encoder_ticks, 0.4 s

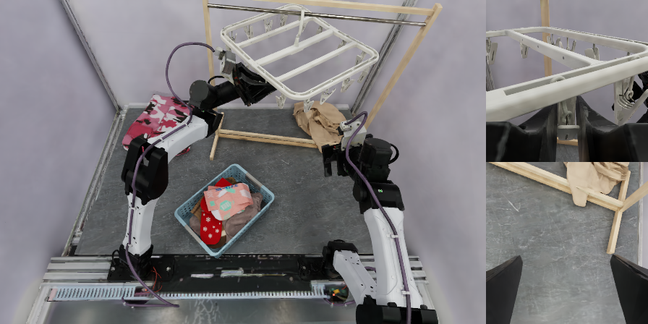R joints -5 44 51 -33 -7 -17, 272 -315 258, 90 5 -43, 16 -96 21, 86. L joints -31 121 103 61 48 -35, 402 -99 426, 3 -89 46, -100 -4 0, 16. Camera -193 1 891, 57 -2 -82, -1 -100 2
1991,2549,2634,1674,1972,1856,86,1697,3423,3223,2742,2597,1654,16

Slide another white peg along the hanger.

1991,2549,2634,1674,1972,1856,86,1715,3576,3432,2885,2718,1396,28
